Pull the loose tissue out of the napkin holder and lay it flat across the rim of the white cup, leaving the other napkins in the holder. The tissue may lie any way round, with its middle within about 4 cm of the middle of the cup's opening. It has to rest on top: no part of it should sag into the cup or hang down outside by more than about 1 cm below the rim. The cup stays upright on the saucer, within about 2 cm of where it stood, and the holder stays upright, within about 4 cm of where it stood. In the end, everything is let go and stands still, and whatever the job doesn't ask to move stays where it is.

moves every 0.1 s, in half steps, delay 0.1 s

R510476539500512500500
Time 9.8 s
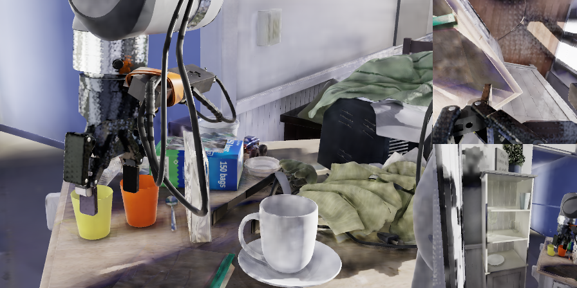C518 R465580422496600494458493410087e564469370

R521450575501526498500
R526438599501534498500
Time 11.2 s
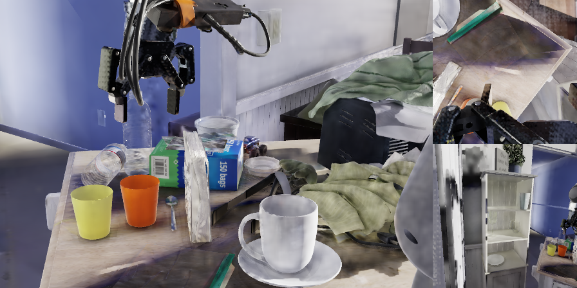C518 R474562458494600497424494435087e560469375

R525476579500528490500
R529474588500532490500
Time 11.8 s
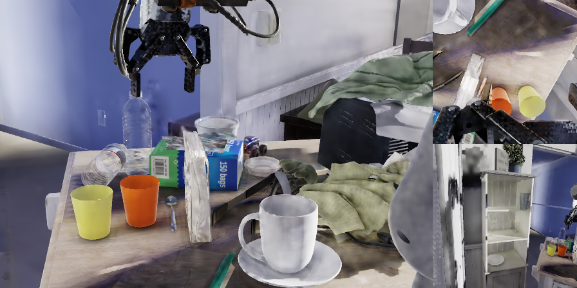C518 R479557474495600499414495450087e554469380

R523486572499526492500
R523490575499526492500
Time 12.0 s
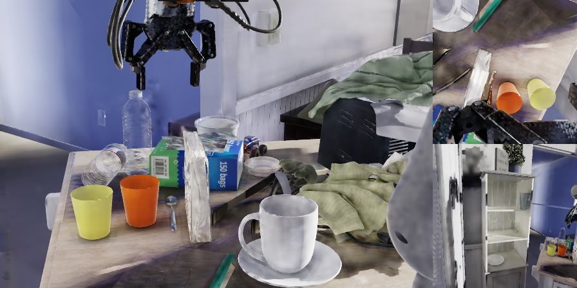C518 R481556480495600500410496456087e552470383

R523492579497528490500
R524492585496532492500
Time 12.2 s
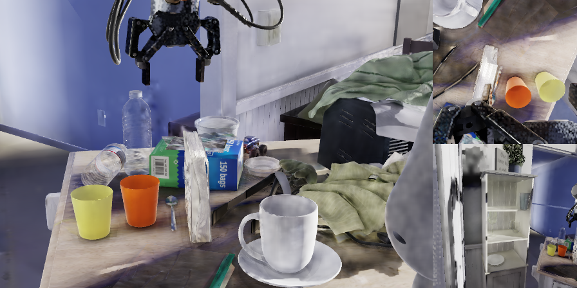C518 R482555485496600500408496462087e550471385

R520494573497526493500
R516498565496524495500
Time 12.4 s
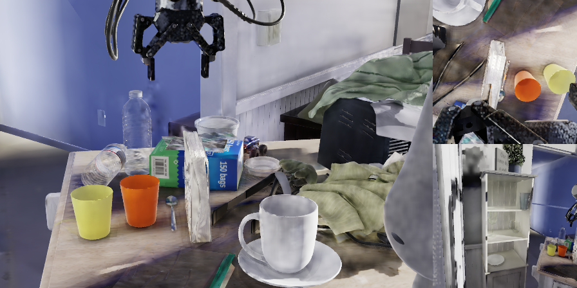C518 R484555491497600501405498468087e548471388

R511500554496522495500
R510498546495520497500
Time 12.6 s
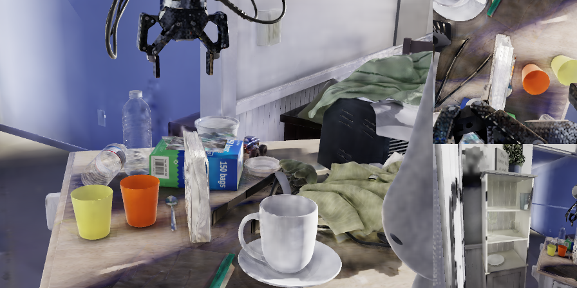C518 R485555496498600502404499473087e546472391

R507498539495518497500
R506498533494516498500
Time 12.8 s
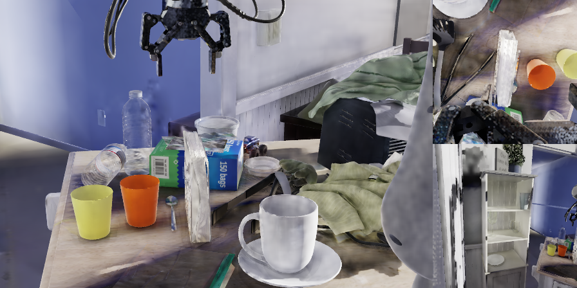C518 R486555500499600502403500477087e544473393

R503498527494514498500
R502498521494512501500
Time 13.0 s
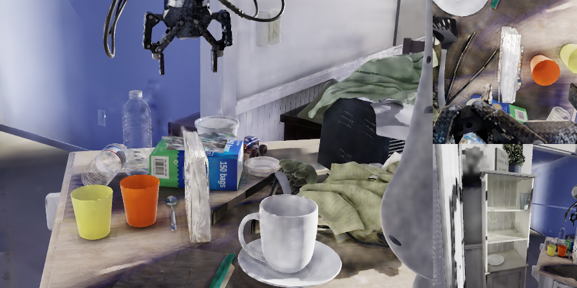C518 R487555502500600502402500480087e543474395

R502498518494510501500
R503498517494510501500
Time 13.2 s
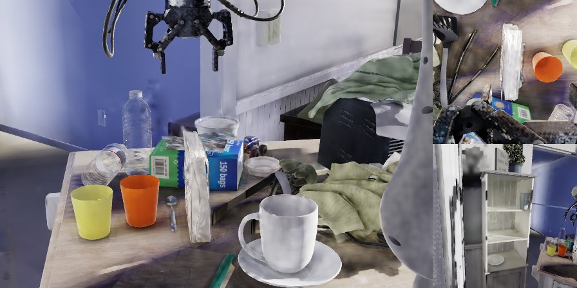C518 R487555504500600502402501482087e542474396

R503498517494510501500
R499498512494510501500
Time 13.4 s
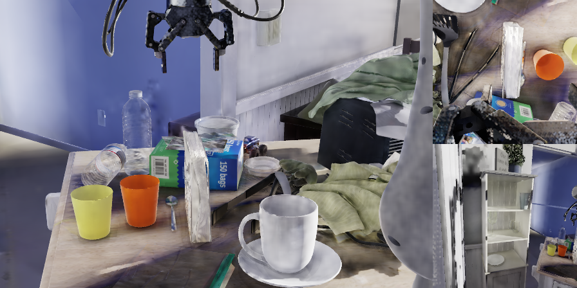C518 R488555505500600502401500483087e542475397

R498500506493508500500
R497500500493506500500
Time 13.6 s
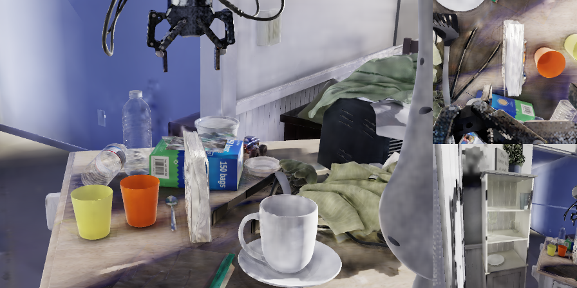C518 R488555507500600503401500485087e541475397

R497500498494504501500
R497498498494504501500
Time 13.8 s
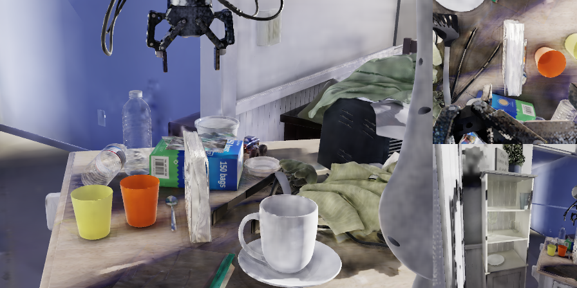C518 R488555507500600502401501485087e541475398

R498498496494504501500
hold
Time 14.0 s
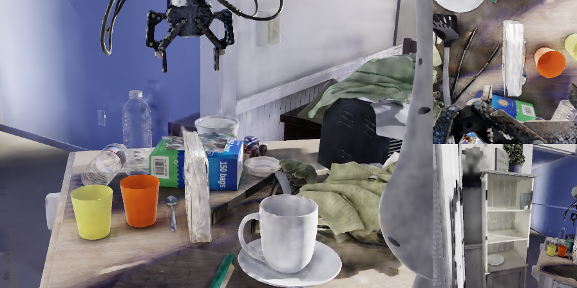C518 R488555507500600501401500486087e541475398

hold
hold
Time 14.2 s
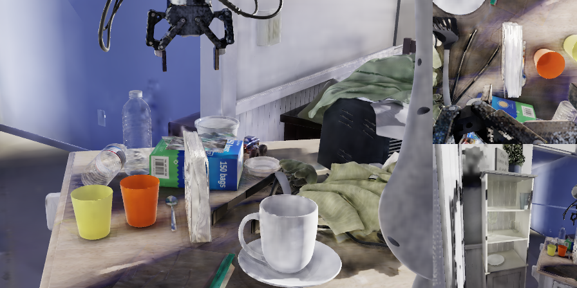C518 R488555506500600500401500486087e540476398

hold
hold
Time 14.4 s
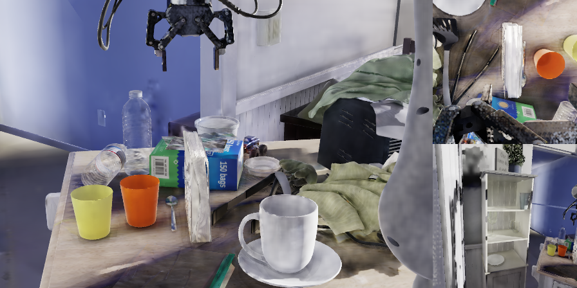C518 R488555507500600500401500487087e540476399

hold
hold
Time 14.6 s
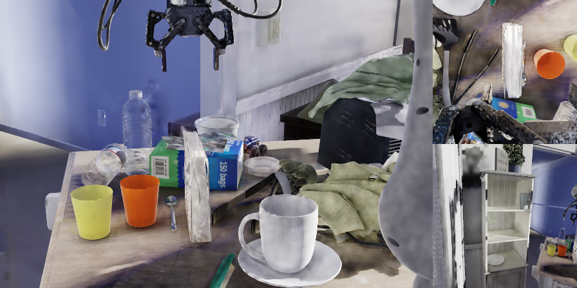C518 R488555507500600500401500487087e540476399

hold
R500528503500500500460
R498558506500500500460
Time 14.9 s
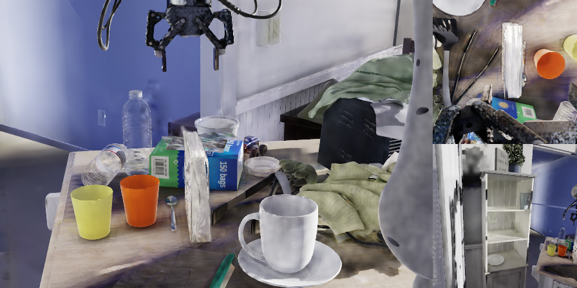C518 R488555507500600500401500487085e540476399

R499576509500500500460
R496594512502498501460
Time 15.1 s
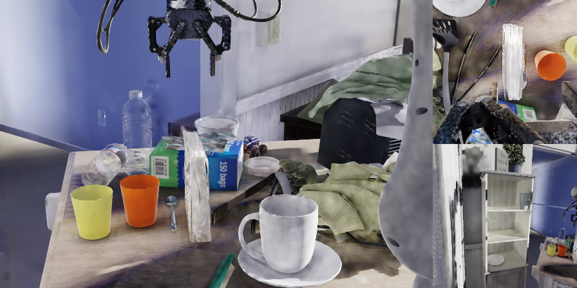C518 R488558507501600498401500487069e539476400

R496604512503498502460
R498594510505498503468
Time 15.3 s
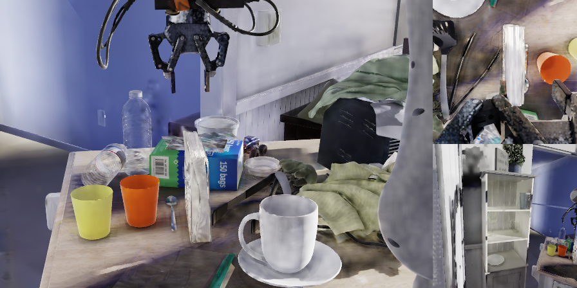C518 R487564507501600498401501488051e538478401

R500586507505496503477
R499574504505496503486
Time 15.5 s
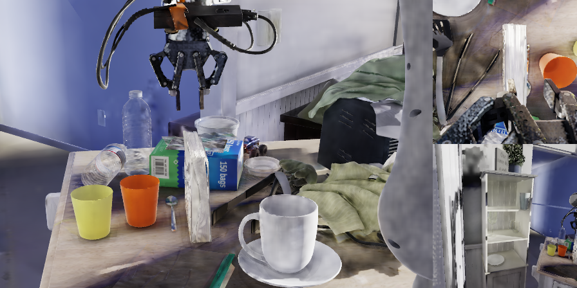C518 R487572508502600497401501489033e536479403

R500562503505494503495
R499546502507494505500
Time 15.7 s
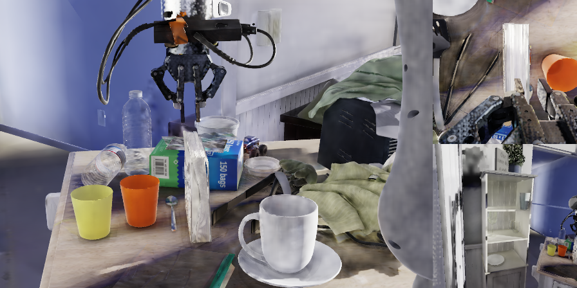C518 R487577509502600497401502489023e535480404

R499538502507494505500
R498532499507494505500
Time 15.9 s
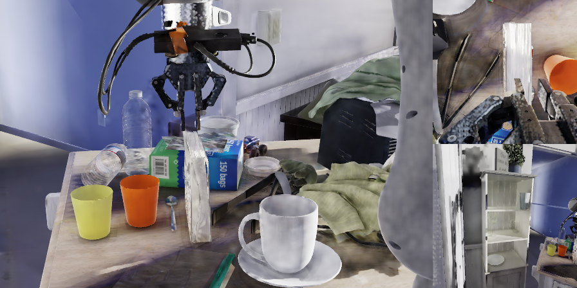C518 R487580509502600498401502490023e534480405

R498530499504492505500
R498530499504492505500
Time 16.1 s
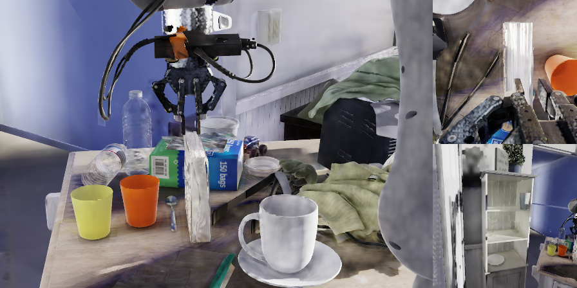C518 R488582509502600498401502490023e534480405

R498526499505492503500
R497524500505494503500
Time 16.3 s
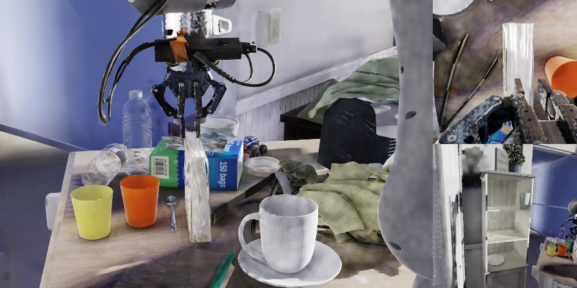C518 R487583509502600497401501490023e534481406

R498524499505494503500
R498526499505494503500
